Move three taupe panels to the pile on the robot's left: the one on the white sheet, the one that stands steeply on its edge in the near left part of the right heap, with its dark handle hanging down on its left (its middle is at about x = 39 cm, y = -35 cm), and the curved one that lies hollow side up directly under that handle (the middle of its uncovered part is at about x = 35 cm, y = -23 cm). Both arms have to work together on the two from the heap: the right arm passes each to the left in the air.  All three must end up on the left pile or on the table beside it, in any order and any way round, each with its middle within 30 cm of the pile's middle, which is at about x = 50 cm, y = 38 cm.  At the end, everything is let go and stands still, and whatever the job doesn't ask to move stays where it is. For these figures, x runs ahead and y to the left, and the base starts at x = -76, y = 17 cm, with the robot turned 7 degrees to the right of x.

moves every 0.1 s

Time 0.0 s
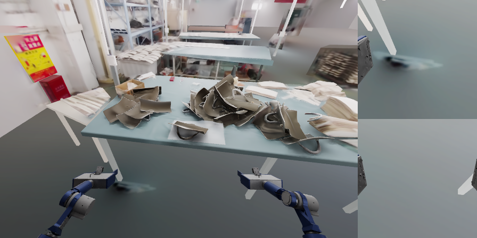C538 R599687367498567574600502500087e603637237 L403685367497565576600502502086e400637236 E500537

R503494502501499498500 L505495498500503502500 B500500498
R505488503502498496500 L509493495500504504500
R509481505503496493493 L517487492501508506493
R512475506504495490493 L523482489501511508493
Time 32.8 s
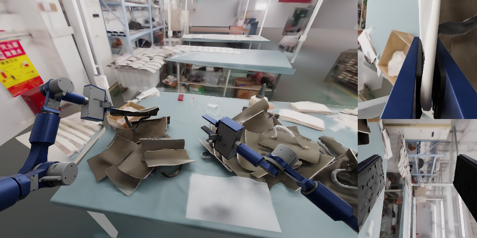C538 R532606381445505583499400505056e633615275 L417615414538569561505565424005e405595306 E500537

L480486491495501488496e493480508
L489488493497502491496e495485505
L495492496499501495496e498491503
L499496498e500497501
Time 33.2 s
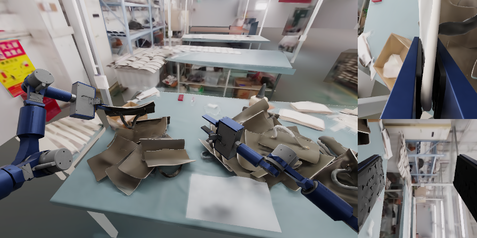C538 R532606381445505583499400505056e633615275 L412610411546567559511561422005e403589308 E500537

hold
hold
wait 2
R501501502499501500500e498501501
R502503507497504503500e492505500
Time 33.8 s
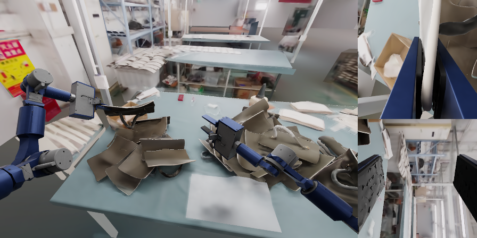C538 R532607382446505584500400506056e632616275 L411610411546566559511561422005e403589308 E500537

R504504513495507506500e484511499
R508507518494510509500e476516497
R512511521492514512500e469519495
R516514523490517515500e462521494
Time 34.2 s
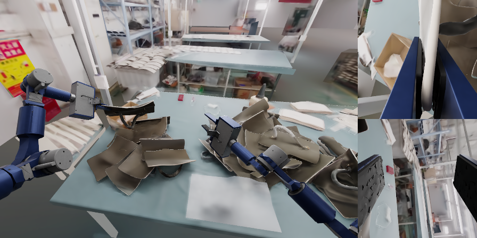C538 R537610390461507592518403515056e621623274 L411610411546566559511561422005e403589308 E500537

R523518523489520518500e457521491
R531524520488524519500e452519489
R537531515487527521500e449517486
R541536507487528522500e447514484
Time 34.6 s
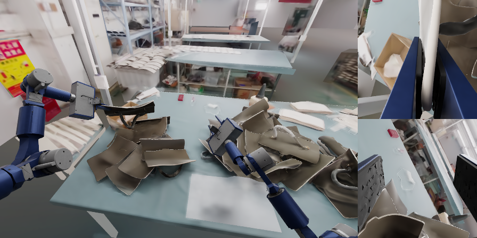C538 R552622398493518598553418519056e600631269 L411610411546566559511561422005e403589308 E500537

R544541497488530522500e447510482
R544545487488531521500e448505482
R541547477489530519500e451501482
R538546469490530518500e454498482
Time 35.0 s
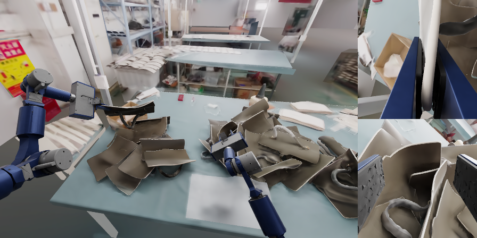C538 R571642391529538588581441499056e579633261 L411610411546566559511561422005e403589308 E500537

R532542464491528515500e458495484
R525536463493524511500e465494487
R519528467494520508500e473494489
R512520474496515506500e480494493
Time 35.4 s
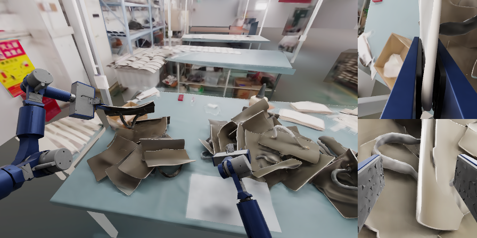C538 R581656377549552570585454475056e566631256 L411610411546566559511561422005e403589308 E500537

R506511485498508503500e488497495
R502504494e496499498
hold
hold
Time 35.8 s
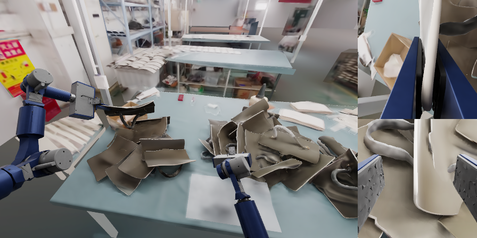C538 R582658374551554567585455472056e563630255 L411610411546566559511561422005e403589308 E500537

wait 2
R501501501 L500506500
R502502502 L500512500
R501502502 L500514499500501499496
R502502502 L500515499
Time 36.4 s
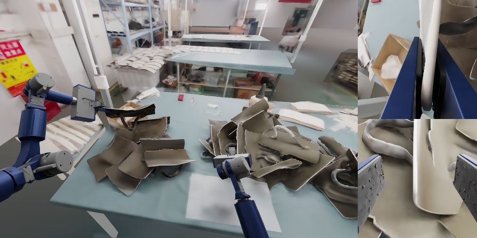C538 R583659374552554566584454472056e563630255 L412613411547566558511561422005e403591308 E500537

R502502502 L500514499
R501502502 L500513499
R502503503500500500491 L500513500
R503503503500500500491 L500514500499500499496
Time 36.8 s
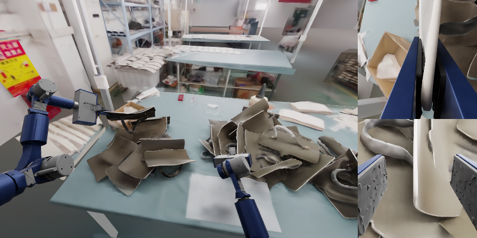C538 R584660375552554566584454472051e564630256 L411619411547566559511561422005e403594306 E500537

R503503503 L500514499
R502503504 L500513499
R502503504 L500514499
R503503503 L501513499
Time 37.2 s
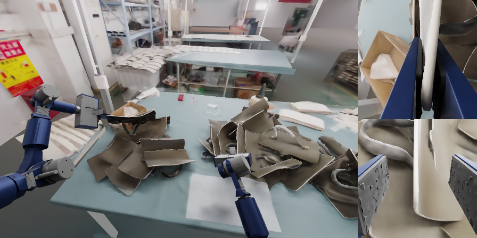C538 R585661376552554566584454472048e565630257 L411626411548566558512561421005e403596305 E500537

R503503503500500500493 L500513499
R503503504500500500493 L500514499
R503504504 L500514499500501499496
R503504503 L500514499
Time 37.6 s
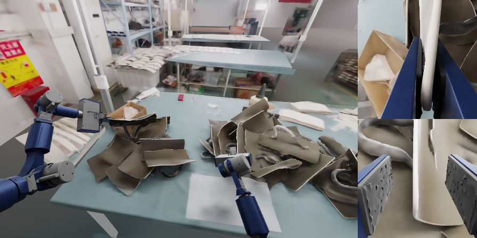C538 R586663378552554566584454472042e566630258 L412631410549565557511561421005e403599304 E500537

R503504504 L500514500
R502503503 L500511500
R503503504500500501493 L500511499
R505505506500500501493 L500513499
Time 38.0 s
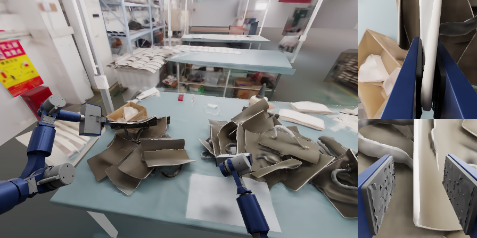C538 R588665380551555566585455472037e567630260 L413637410550565557511561421005e403600303 E500537

R505506506 L501513499
R504506505 L501513500
R504505505 L500513500
R502502503500500500464 L500507500499500500536
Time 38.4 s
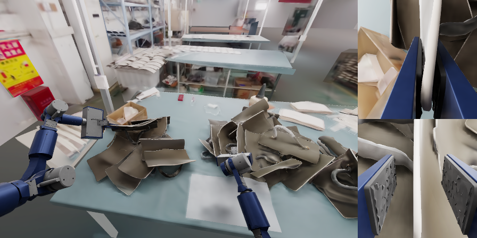C538 R590667382551555566585455472024e568630261 L413642410550565557511560421014e403602302 E500537

R501500501500500500464 L500502500499500500536
R500500500500500500488 L499501500500500500517
hold
hold
